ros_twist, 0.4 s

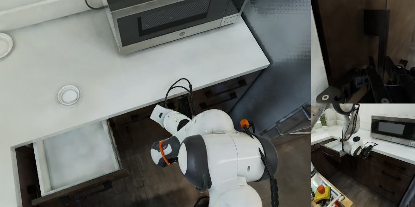R 604 -29 -123, 55 12 -83, -83 -3 -55, 24. Camera 213 95 982, 37 -10 -92, -26 -96 0

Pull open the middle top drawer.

twist: {linear: {x: -0.012, y: -0.001, z: -0.001}, angular: {x: 0.00, y: 0.01, z: 0.01}}
gripper: {position: 0.000}
